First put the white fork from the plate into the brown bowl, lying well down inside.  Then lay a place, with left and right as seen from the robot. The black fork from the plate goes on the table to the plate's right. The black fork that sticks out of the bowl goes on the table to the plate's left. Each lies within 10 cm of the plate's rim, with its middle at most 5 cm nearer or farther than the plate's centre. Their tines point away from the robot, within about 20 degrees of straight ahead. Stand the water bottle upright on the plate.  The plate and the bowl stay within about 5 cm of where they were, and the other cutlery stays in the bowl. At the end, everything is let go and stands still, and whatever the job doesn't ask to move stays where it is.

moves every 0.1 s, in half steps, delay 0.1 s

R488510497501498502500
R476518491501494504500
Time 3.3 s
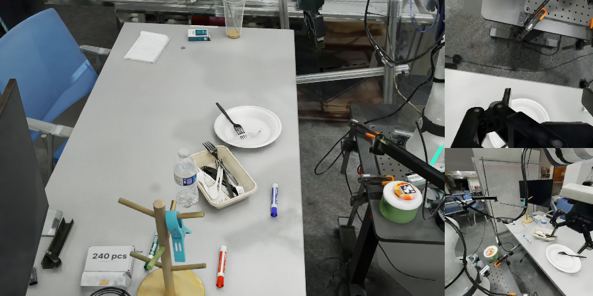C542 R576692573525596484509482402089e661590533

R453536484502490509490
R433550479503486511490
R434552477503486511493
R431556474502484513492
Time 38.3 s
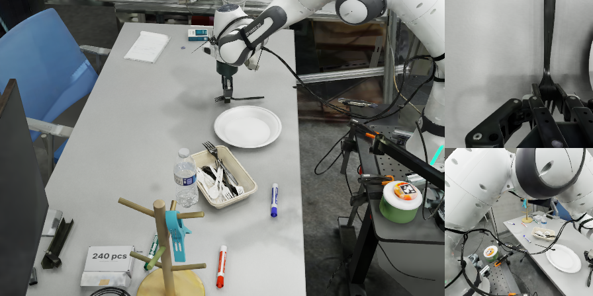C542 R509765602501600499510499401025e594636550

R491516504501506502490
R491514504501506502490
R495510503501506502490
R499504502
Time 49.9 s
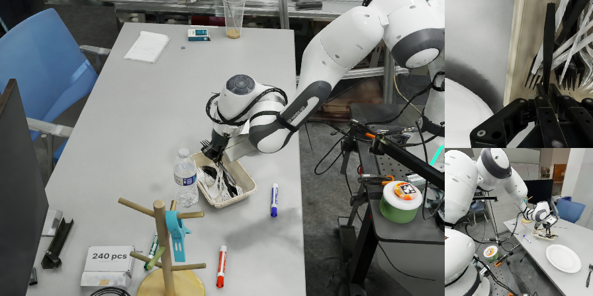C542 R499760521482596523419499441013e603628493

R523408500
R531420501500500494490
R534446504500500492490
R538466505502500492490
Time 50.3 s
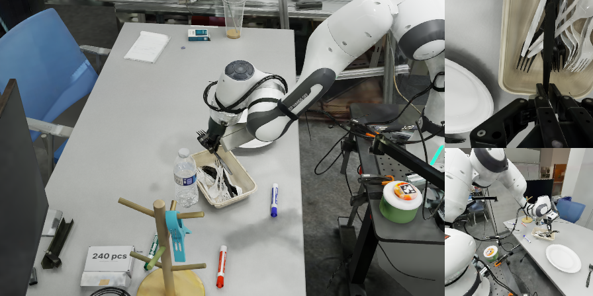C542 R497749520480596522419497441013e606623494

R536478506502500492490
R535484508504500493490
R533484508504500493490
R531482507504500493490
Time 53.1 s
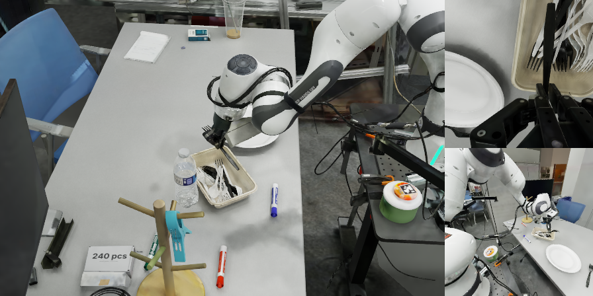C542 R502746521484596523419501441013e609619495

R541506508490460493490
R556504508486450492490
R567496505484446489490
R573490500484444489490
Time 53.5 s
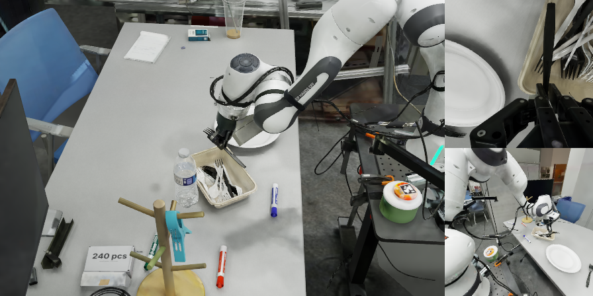C542 R505749524485597519430503429013e609617499

R576488497484442489490
R576488495484442489490
R576490495486442490490
R576490497488442490490
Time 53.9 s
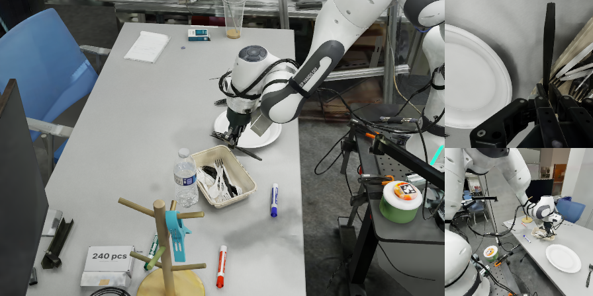C542 R513750525488599510451503413013e611612507

R575492499488442490490
R577494499491442489490
R573498500491442487490
R571502500494442486490
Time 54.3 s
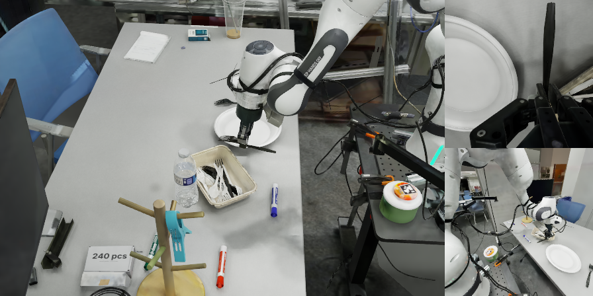C542 R521751527492600504477502403013e613609514

R565508498494446486490
R561514499496452486490
R551534498496466491490
R540546497498478493490
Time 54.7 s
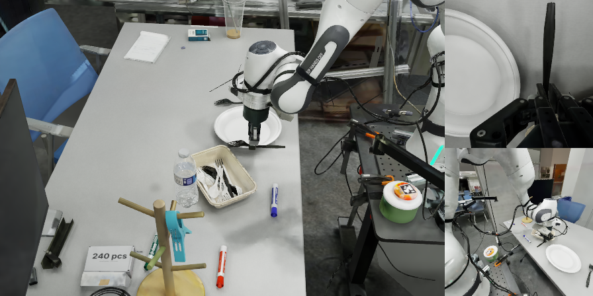C542 R528754528498600501500501400013e613608517

R532552497497486497490
R520554497498490499490
R513554498498494501490
R511552497
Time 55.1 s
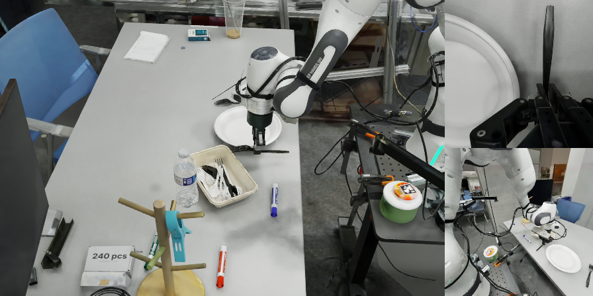C542 R532759528500600501506501400013e611609518

R509548496
R508542494
R504538493
R504542493
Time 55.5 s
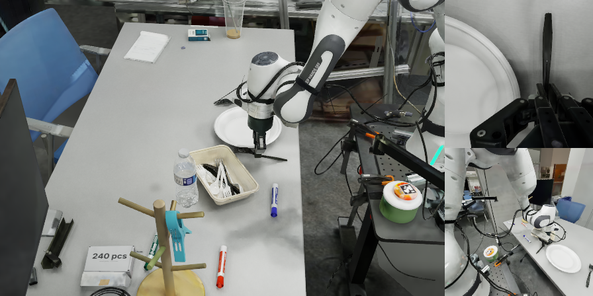C542 R532762528500600501506501400013e609611518

R504546493
R508546494
R512546493
R512544493
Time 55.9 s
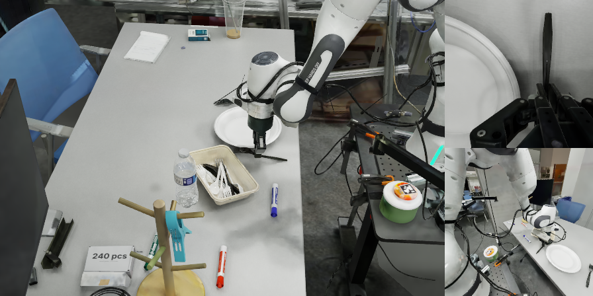C542 R532762528500600500506500400013e609611518

R512544493
R512544493
R512544493
R512544493500496500514
R512546493500496500512
R512546493500496500512
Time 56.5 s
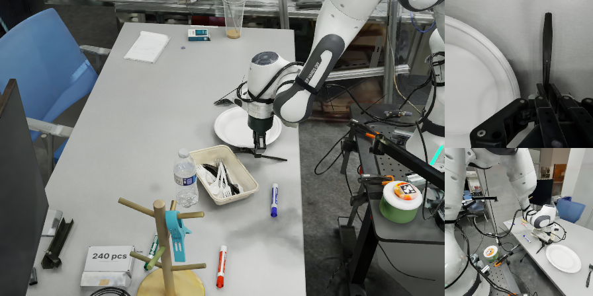C542 R532763528500600500506500400017e609612518

R508536494
R503516497
R496496499
R498496499
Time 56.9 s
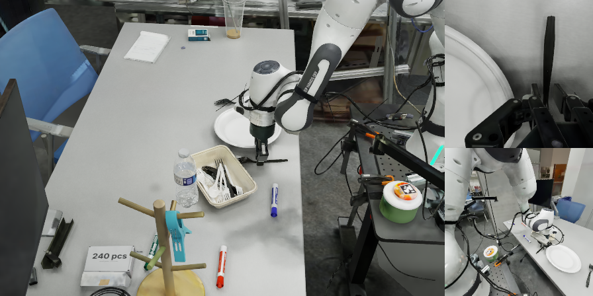C542 R534769527501600501508501400025e606614517

R500496500
R500496500
R500496500
R500496500
R500496500
R500496500
R500478500
R500460500
R498420499
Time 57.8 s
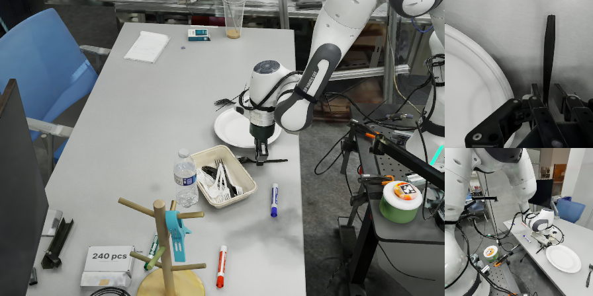C542 R534769527500600500508500400025e606614517

R499380498
R493348488
R490328478501498498500
R476328462500498500508
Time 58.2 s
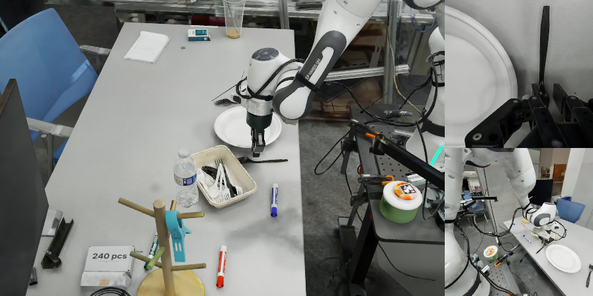C542 R530756526498600499509499400025e612609518

R464338452502498501508
R451352446504498501512
R443364446504498501505
R431380443506498502510
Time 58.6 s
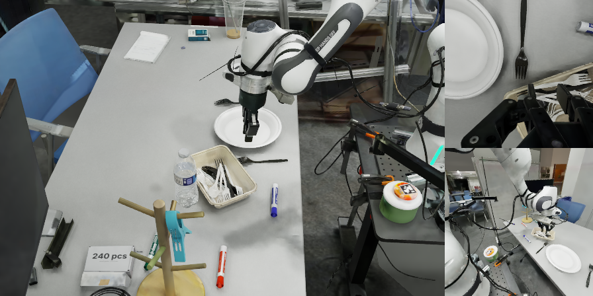C542 R521734518494600497512498401037e622601518

R422392440506498502505
R423416442506500502511
R426438447506500500506
R428458452509500498505
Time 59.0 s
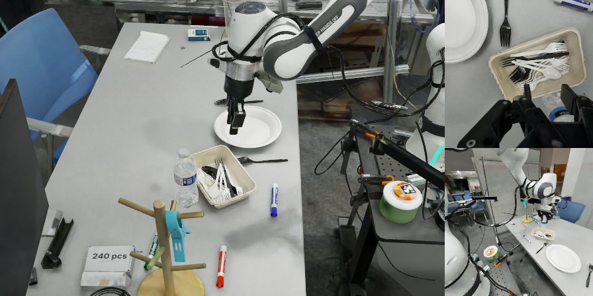C542 R510718508489599495515497401047e623601517

R447478468509502496500
R443486467509502496505
R438488463509502496505
R429484457509502498500
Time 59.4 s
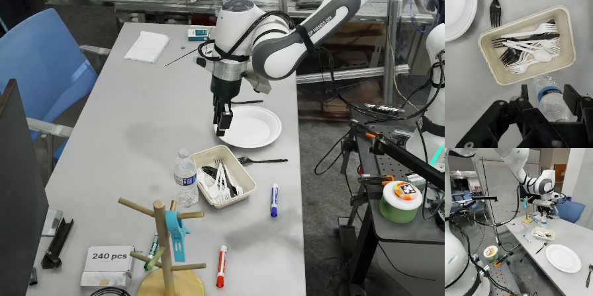C542 R501714501488599495516497401053e619604514

R444486465507502498500
R445490465507502498500
R451494469507504496500
R453494470507504496500
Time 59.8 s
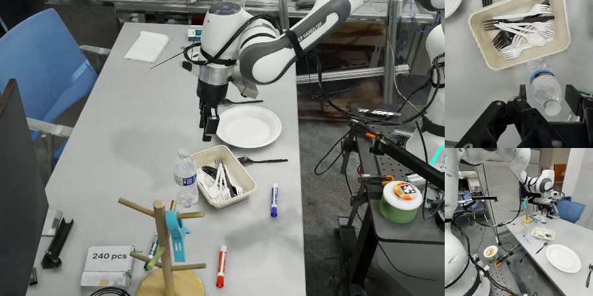C542 R492712494486599495518497402055e614609512

R458494473507504496500
R465496477507504498500
R473494484507504496500
R481494486506504495506
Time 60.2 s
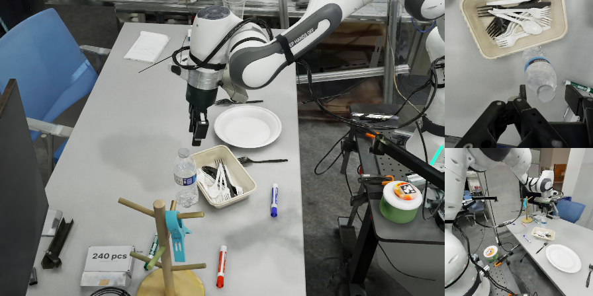C542 R485712490485599495519498402055e609613510

R484492489506504495506
R486492490506504495500
R489494488506504495500
R489494488506506495500
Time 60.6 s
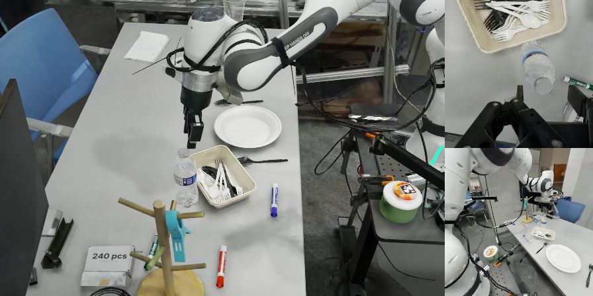C542 R482712488485599495519498402061e607615509

R490494491506506495500
R495494494506506495500
R501494498506506495500
R504494499506506495500
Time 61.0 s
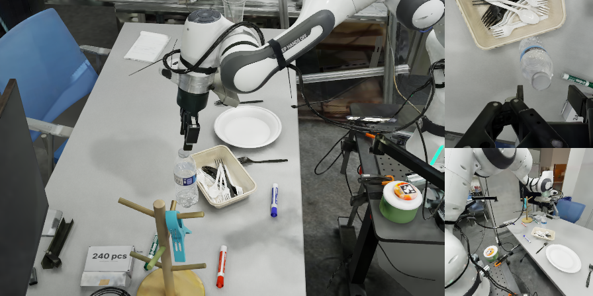C542 R480712487485599495519498402061e605617508

R506492500506504495500
R506492500506504495500
R504492501505504497500
R503496503505502497500
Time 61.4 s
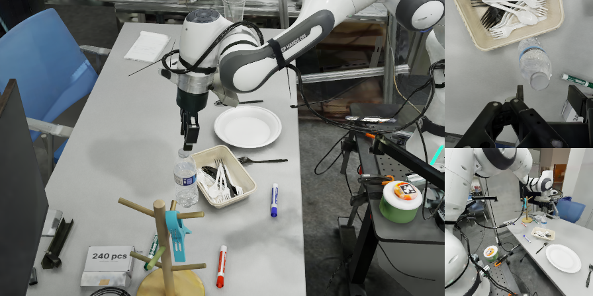C542 R481712486486599495518498402061e605617508

R500500506
R500502506
R498502506
R499500504
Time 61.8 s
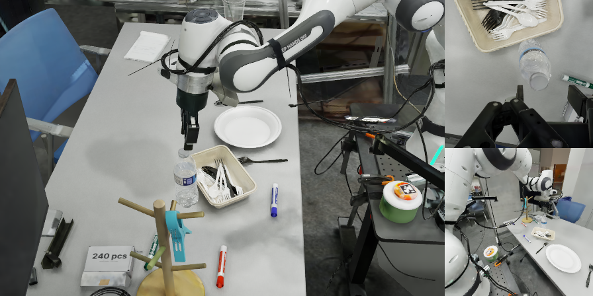C542 R481711486487599497517499402061e605618508

hold
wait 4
R494512498
R488526499
R484542497
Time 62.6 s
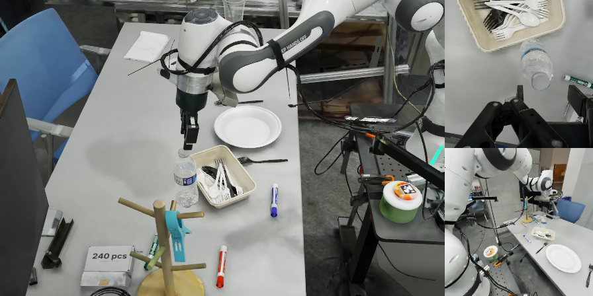C542 R481712486487599497517500402061e605618507

R482554497
R480552496
R480546496
R478536496498502506500
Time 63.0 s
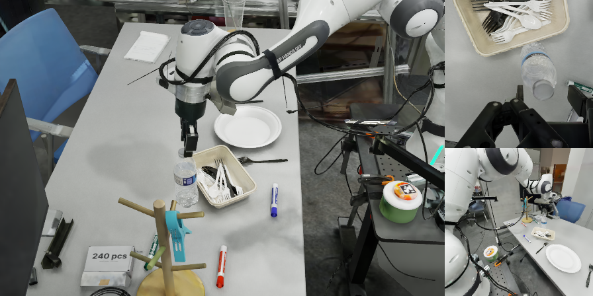C542 R481719487489599499518501402061e602621507

R480530496496502507500
R485520496496502507500
R490512497496500505500
R493504496496500505500
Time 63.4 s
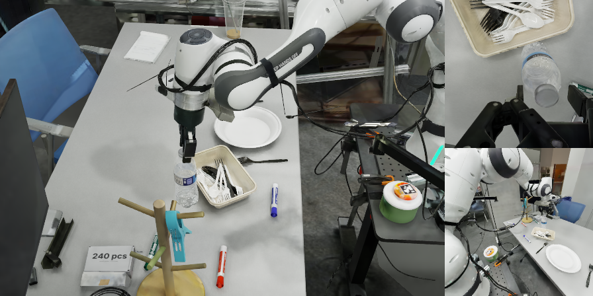C542 R480723487489599499518501402061e601623506

R493502496496500505500
R493502496496500505460
R493502496496500505460
R493502496496500505460
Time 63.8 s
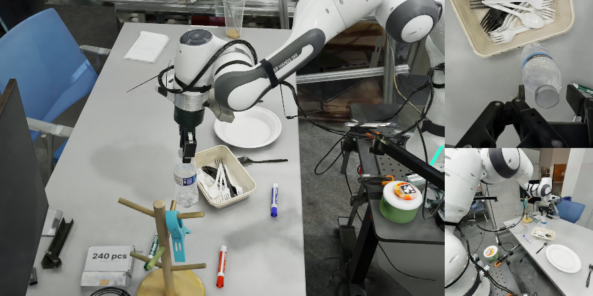C542 R480723487489599499518501402053e601624506

R493502496496500505460
R495502496496500505462
R499504498497500503470
R503494497496500501471
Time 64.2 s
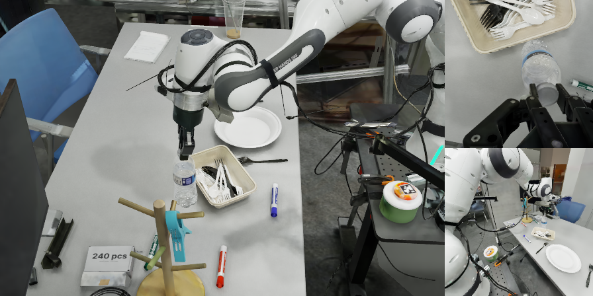C542 R478723486487599499517502402030e601624506

R507482498496500499471
R507458498
R509436498
R509408498
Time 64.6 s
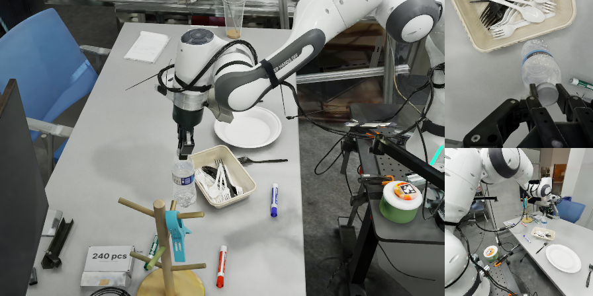C542 R478722486486599499517501402030e601623506

R511392499
R514400502
R515418504
R515448506
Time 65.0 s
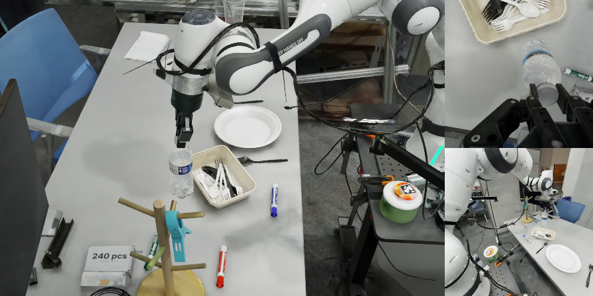C542 R477710485484599497518500402030e603620507

R513470506
R511484505502500494490
R511488505
R511488505
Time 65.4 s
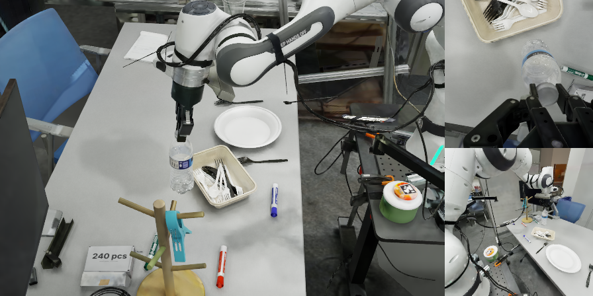C542 R478706485484599497518500402030e605618508

R511488505
R508488507
R505488506
R503492505
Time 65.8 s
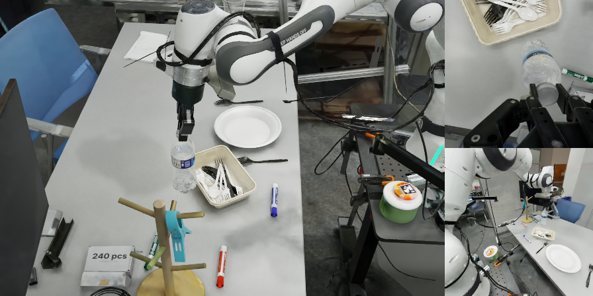C542 R479705486486599497517499402030e605618508

R501496502
hold
hold
hold
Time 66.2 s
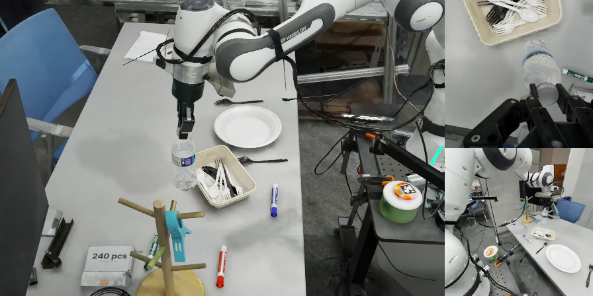C542 R479704486487599497518500402030e605618508

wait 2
R507502510
R514502523
R530504548
R543502569
R539500561
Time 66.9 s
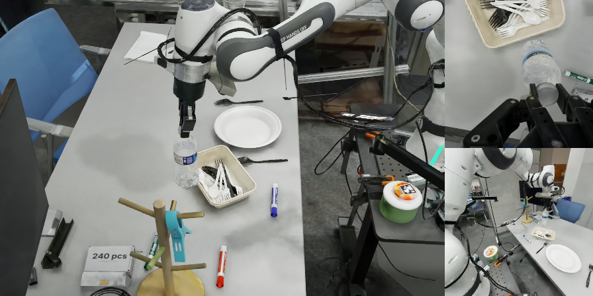C542 R480705489488599498517500401030e606617509

R543498567
R548498572498496506490
R552500578498496506490
R557500585498496506490
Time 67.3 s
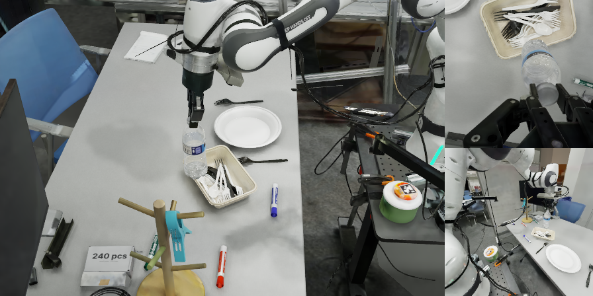C542 R486705499489599498515500401030e610612513

R560500588498496506490
R560500586498496506490
R560500586498496506490
R560500586498496506490
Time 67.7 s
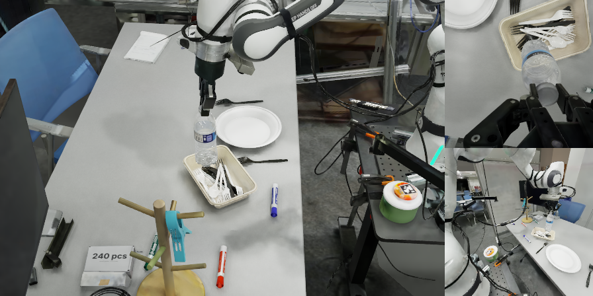C542 R493705512489599498515500401030e616606517

R557500583498496506490
R557500585500496506490
R557500585500496506490
R555500585500496506490
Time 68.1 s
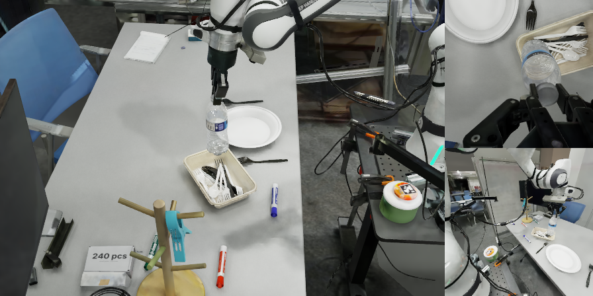C542 R501705524489599498515500401030e622602521

R555500585498496508490
R554498586498496508490
R554498586498496508490
R553498584498496508490
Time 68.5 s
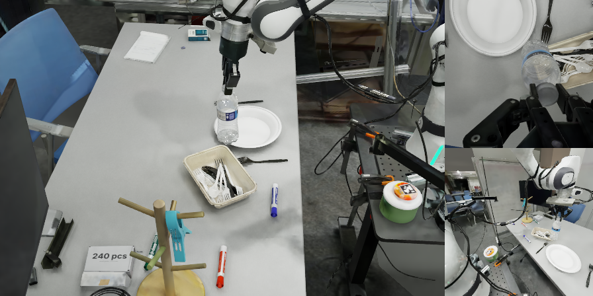C542 R509706537490599498516500401030e627598525

R553498584500496508490
R551498581500496508490
R548502585500498508490
R546504586500498508490
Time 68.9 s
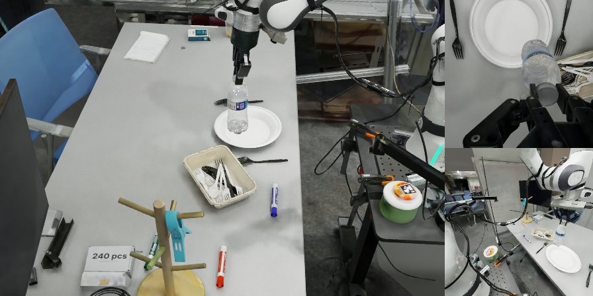C542 R516706549490599498516500401030e632596528

R539506580500498508490
R534522570500496508490
R527536558500496508490
R516534538498498508490
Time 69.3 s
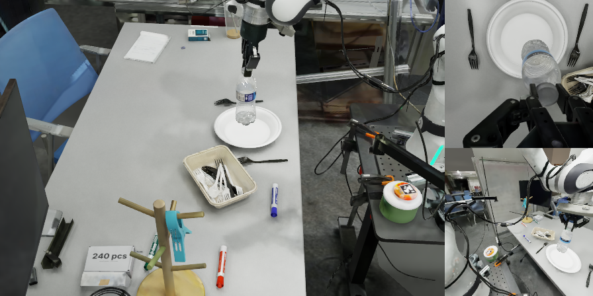C542 R523708561490599499516500401030e635595530

R507540521498498508490
R495542509498498508490
R490544505498498508490
R486540506498500508490
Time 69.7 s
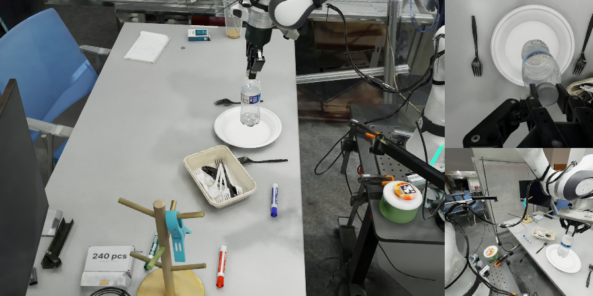C542 R526713564490599499517500401030e635595531

R484536506498500508490
R484532506498500508490
R484528506497500510490
R484524506497500510490
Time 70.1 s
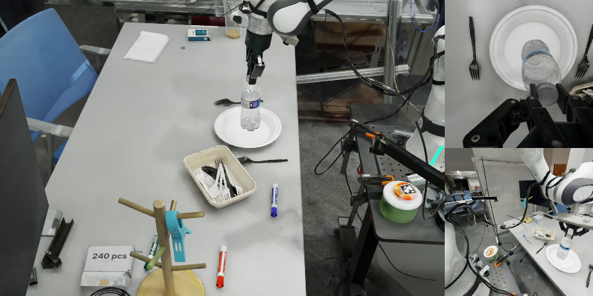C542 R526717564490599499517500401030e632596531

R484524506498500508490
R486524506498500508490
R486524506498500508490
R486520506498500508490
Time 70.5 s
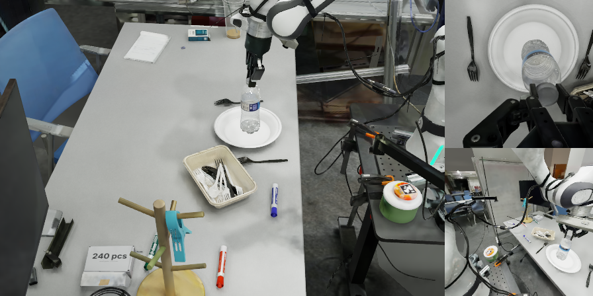C542 R526720563490599498517500401030e631597531

R485514508498500508490
R485510508500500508490
R485508508499500510490
R485506508499500510490
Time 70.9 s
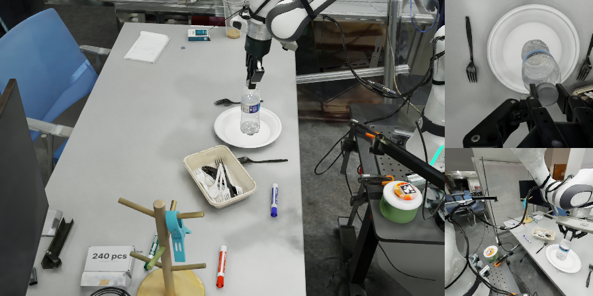C542 R526721563490599498517500401030e630597531

R486506506498500508490
R490506507
R492506506
R494504505
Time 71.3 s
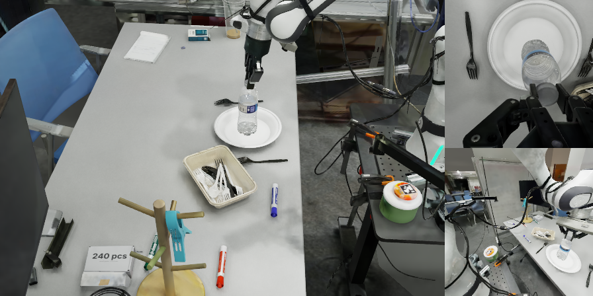C542 R525722564487599498517500401030e630597531

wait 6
R498500499
R498504499
hold
hold
R500504500500500500531
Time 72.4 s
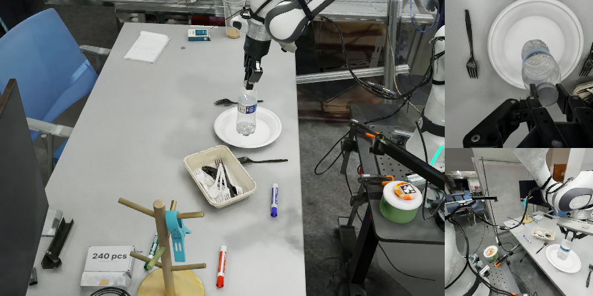C542 R525722564486599497517500401030e629598531

R500504500500500500531
R500504500500500500531
R499502502500500500523
R501488502502500501514
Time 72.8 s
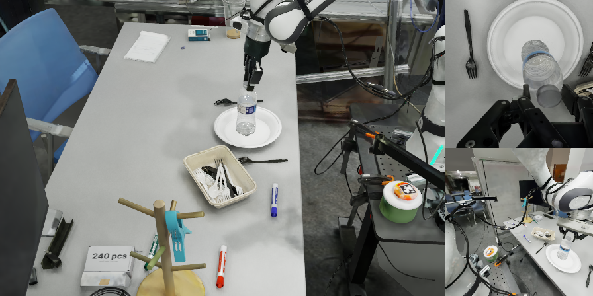C542 R525723564486599497517499401051e629598531

R503472503502500501505
R508444502
R514418502
R524398503
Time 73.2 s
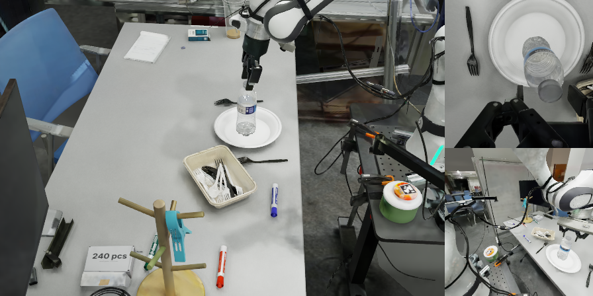C542 R523720564485599497517500401061e630597531

R535386502
R539400503
R539420503500502494500
R535450502500502494500
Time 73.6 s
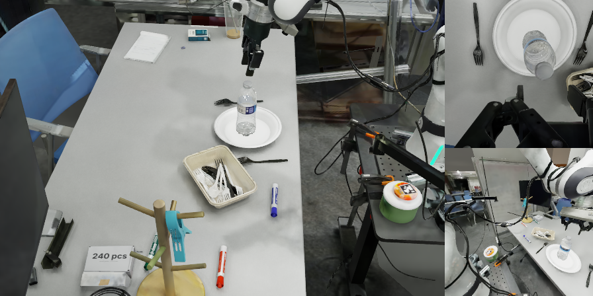C542 R523707564483599497518500402061e637594532

R530474504502504492500
R527488506502504492500
R526494505504504493500
R526494505504504493500
